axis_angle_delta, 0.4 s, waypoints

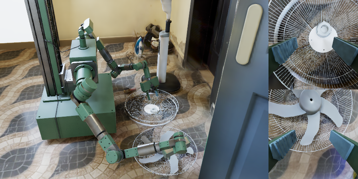R 498 -571 146, 11 37 -92, 95 25 21, 74. L 500 75 103, 22 -30 -93, -86 -51 -4, 78. Camera 123 -1551 1311, 11 82 -56, 99 -14 0

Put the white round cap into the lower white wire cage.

right position: 0.0 0.0 0.0; gripper: 7.4
left position: 1.1 14.2 2.7; rotation: 0.01 -0.20 0.98 11.0; gripper: 7.9
